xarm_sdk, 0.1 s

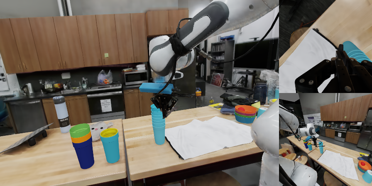R 366 189 219, 5 -6 -100, 77 64 0, 9. Camera -215 454 491, 94 -24 -24, -27 -96 -9
arm.set_servo_cartesian([365.7, 189.0, 219.1, -180.0, 4.7, 129.6])
arm.set_gripper_position(83)

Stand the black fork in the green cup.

arm.set_servo_cartesian([374.6, 224.2, 283.8, -180.3, -2.6, 130.2])
arm.set_gripper_position(0)
